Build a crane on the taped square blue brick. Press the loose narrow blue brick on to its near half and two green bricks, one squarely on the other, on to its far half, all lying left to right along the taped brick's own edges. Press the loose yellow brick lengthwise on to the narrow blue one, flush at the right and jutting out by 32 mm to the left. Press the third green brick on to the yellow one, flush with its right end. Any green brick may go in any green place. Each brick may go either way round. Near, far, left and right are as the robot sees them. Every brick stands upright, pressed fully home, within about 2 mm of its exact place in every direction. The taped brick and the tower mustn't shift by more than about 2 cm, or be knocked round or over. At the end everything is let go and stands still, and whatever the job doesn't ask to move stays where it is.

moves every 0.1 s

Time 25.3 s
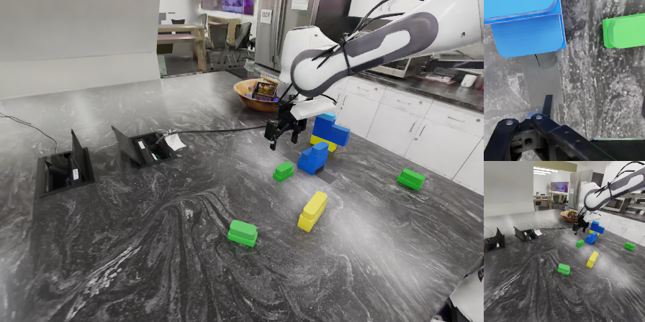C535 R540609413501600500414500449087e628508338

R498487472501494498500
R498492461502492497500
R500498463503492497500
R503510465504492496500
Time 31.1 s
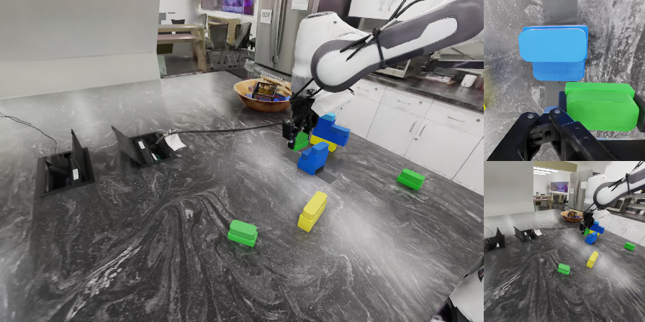C535 R551601408506600505421508439063e637502331

R520496516497497503490
R516503505497497502490
R515507498497497503490
R515509495497497503490
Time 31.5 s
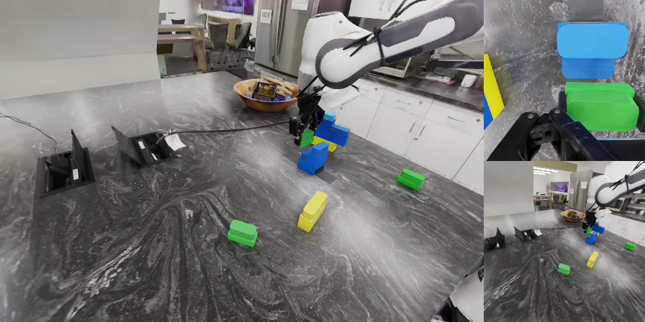C535 R557601413507600505421508439063e638502332

R515509495497498504490
R510505495498498504490
R507505493498498505490
R504504491498497505490
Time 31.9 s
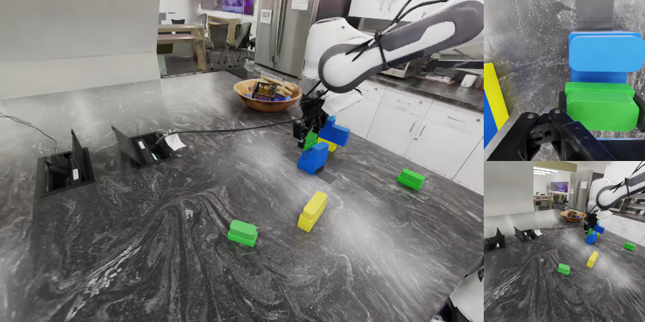C535 R560604412508600504421508439063e639502332

R504506490499497505490
R504506490499497505490
R504506490499497505490
R503504491499498505490
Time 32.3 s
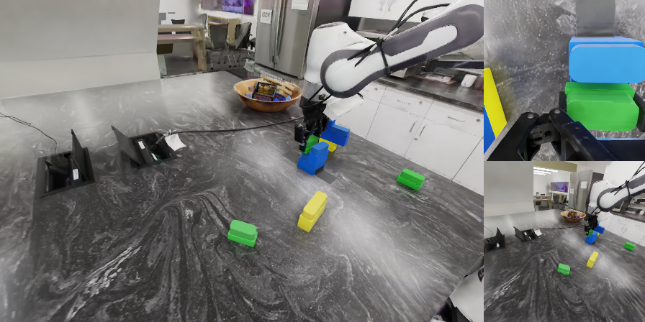C535 R561606411507600504421508439063e640502332

R502502492499498505490
R501500493499498504490
R500499494498498504490
R500498494498498504490
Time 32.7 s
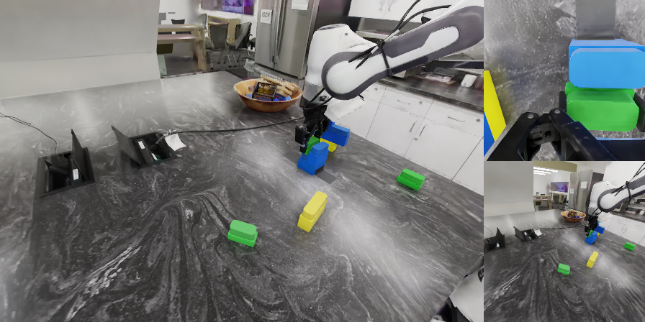C535 R561607411507600504422508439063e640501331

R500498494498498504490
R500499495499498504490
R500499496499499503490
R500499497
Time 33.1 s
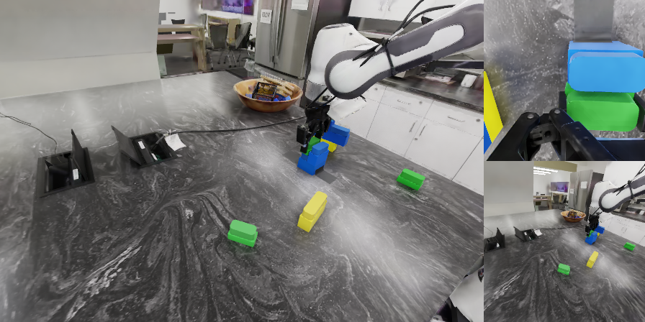C535 R562607410504600503422505437063e642501330

R499500498
hold
R498501500
R498501500
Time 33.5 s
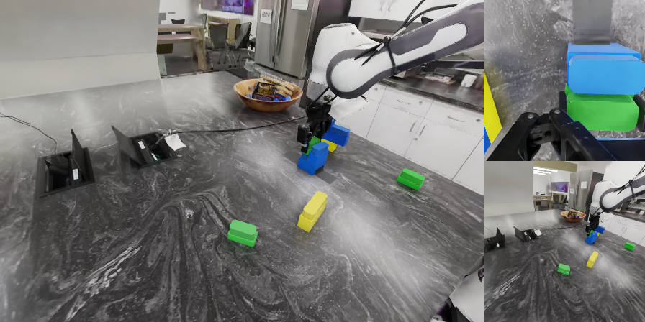C535 R562606409503600502422504437063e642501330

hold
hold
hold
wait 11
R499499501
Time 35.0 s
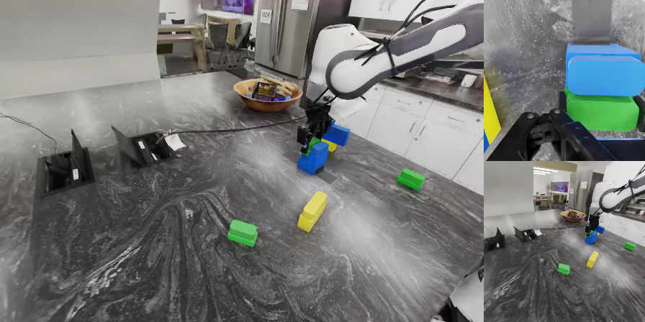C535 R561607409504600502422504437063e642501330

R499499501
R499499501
R499500501501500499490
R500501500501500497490
R500501500501500497490
R501501501501500497490
R503502501501500497490
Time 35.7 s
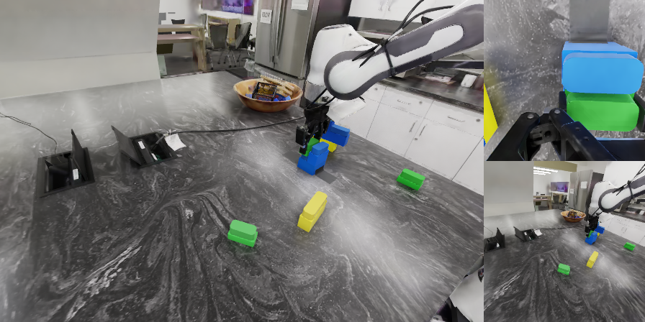C535 R560607409504600502423504437063e641501330

R504502501502500497490
R504502501502500497490
R504501501502500497490
R504504501
R504506501
R504509500
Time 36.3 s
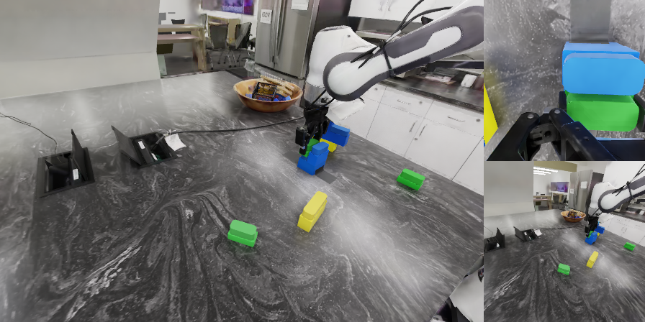C535 R561608409505600502423505437063e641501331

R504511500
R504512500
R503512500
R503515499
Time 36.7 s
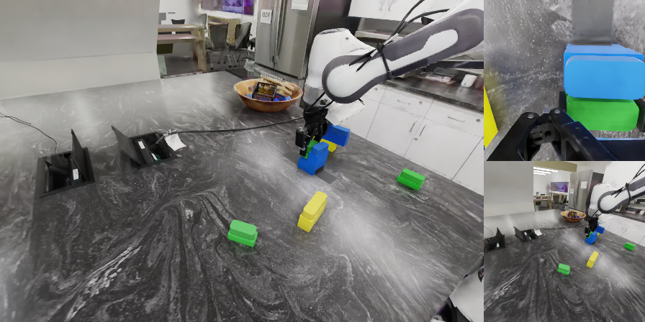C535 R561609409506600502423506437063e640501331

R503518499
R503517499
R502519499
R503520498
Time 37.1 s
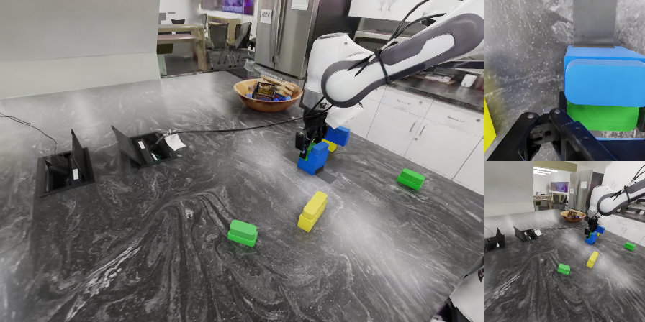C535 R561612409506600502423506437063e640502332

R502517498
R503520498
R503524497
R503524497
R504528497
R504532496
R504532496
R505536496
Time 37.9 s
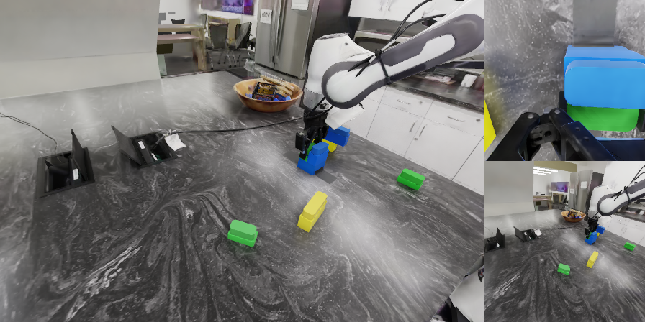C535 R561612409506600503423506437063e640502331

R505539496
R505539496
R506543495
R506547495
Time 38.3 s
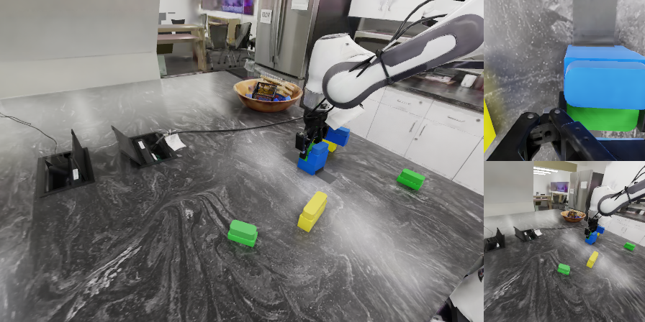C535 R561612409505600503423506437063e640501331

R506547495
R500500500500500500490
hold
hold
hold
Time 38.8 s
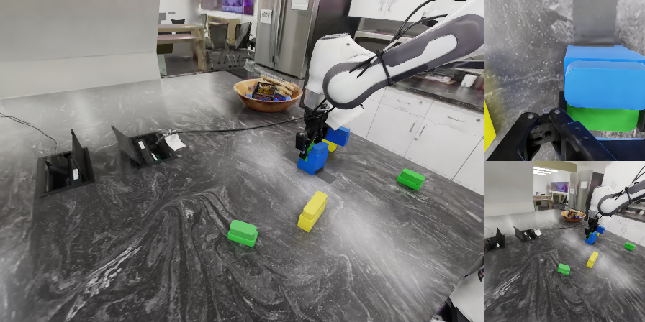C535 R561612409505600503423506437063e640501331

R500500500500500500525
R500500500500500500525
R500501500500500500525
R500500500500500500519
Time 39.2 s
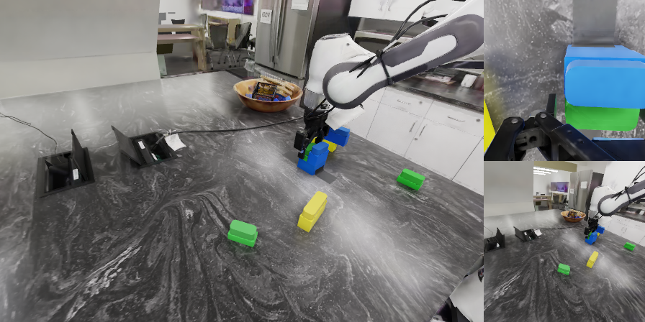C535 R561612409505600503423506437085e640501331

R500500500500500500506
hold
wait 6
R501487500
R501475500
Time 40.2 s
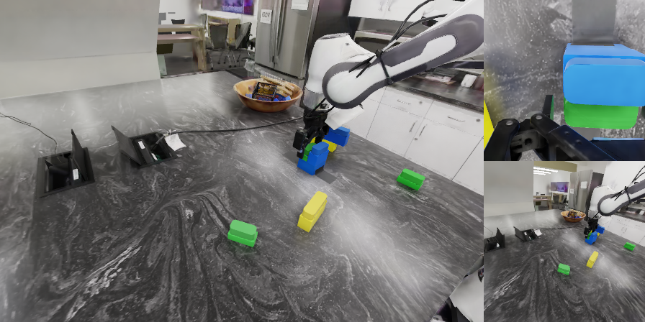C535 R561611409505600503423506437087e640501331

R504460499500508500500
R508448496500515500500
R520446493500521501500
R529448490500524501500
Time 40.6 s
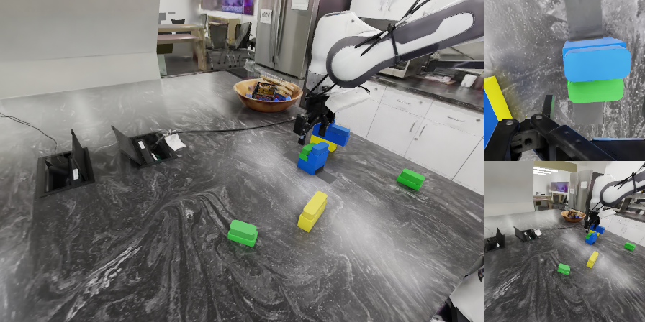C535 R562598409505600503414506449087e644500329

R541461487500524501500
R548473485500524501500
R542486486500518501500
R546497484500518501500
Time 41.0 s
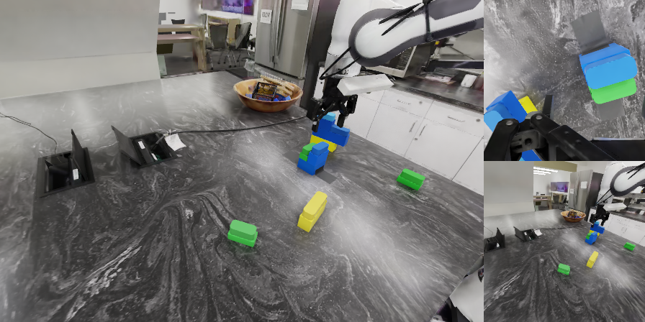C535 R571589408504600501405504470087e652498323

R549502482501519500500
R542504484501516500500
R546506483501517500500
R549507484502518501500
